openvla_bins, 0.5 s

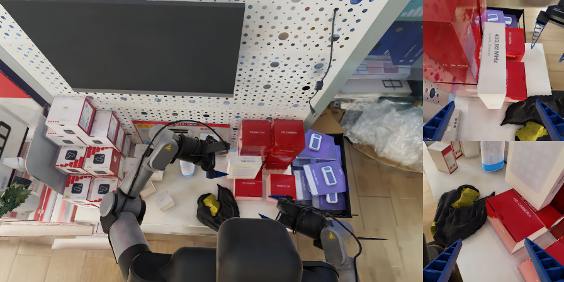R 223 266 1027, -68 -14 72, 53 -78 34, 80. L 51 77 980, 76 25 60, 3 91 -42, 101. Camera 1200, 0 -41 -91

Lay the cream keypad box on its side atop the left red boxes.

128 128 128 128 128 128 205 129 128 131 129 124 133 255
